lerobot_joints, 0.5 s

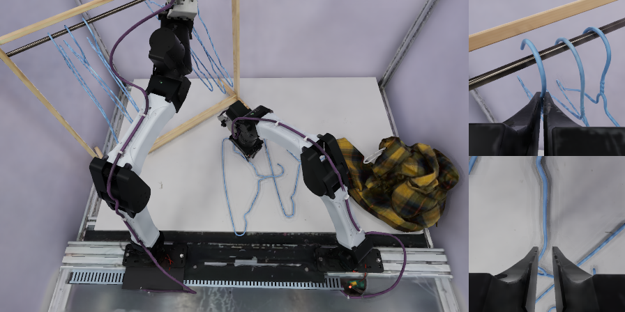R joints 41 131 111 -56 0 -2, 351 6 53, 17 17 -97, 69 -72 0, 17. L joints -21 101 106 19 -26 27, 524 209 520, 93 13 35, 23 -94 -26, 4. Camera -160 16 962, 49 4 -87, 3 -100 -3
{"right_j1.pos": 41.3, "right_j2.pos": 131.0, "right_j3.pos": 111.2, "right_j4.pos": -56.4, "right_j5.pos": -0.2, "right_j6.pos": -2.1, "right_grip.pos": 19, "left_j1.pos": -20.8, "left_j2.pos": 101.2, "left_j3.pos": 105.6, "left_j4.pos": 18.8, "left_j5.pos": -26.5, "left_j6.pos": 27.3, "left_grip.pos": 4}

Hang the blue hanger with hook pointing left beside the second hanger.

{"right_j1.pos": 41.3, "right_j2.pos": 133.8, "right_j3.pos": 110.6, "right_j4.pos": -53.5, "right_j5.pos": -0.3, "right_j6.pos": -1.9, "right_grip.pos": 20, "left_j1.pos": -20.9, "left_j2.pos": 102.7, "left_j3.pos": 113.8, "left_j4.pos": 3.6, "left_j5.pos": -29.0, "left_j6.pos": 18.6, "left_grip.pos": 0}
